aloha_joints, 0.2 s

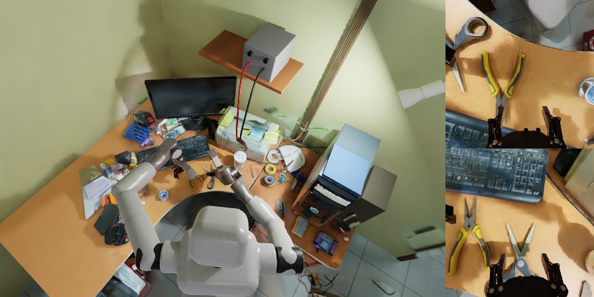R joints 36 6 -48 -75 46 60 -23, 535 41 54, 49 29 -82, 51 -86 0, 66. L joints -82 33 104 -60 -1 -21 -71, 506 225 64, -6 -6 -100, -69 72 0, 70. Camera -113 4 1356, 53 -1 -85, 2 -100 2
[-1.432, 0.570, 1.815, -1.041, -0.022, -0.359, -1.236, 1.00, 0.637, 0.107, -0.834, -1.311, 0.804, 1.045, -0.406, 0.93]

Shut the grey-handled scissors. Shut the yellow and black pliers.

[-1.403, 0.473, 1.819, -0.948, -0.007, -0.400, -1.217, 1.00, 0.667, 0.016, -0.837, -1.145, 0.781, 0.961, -0.429, 0.79]
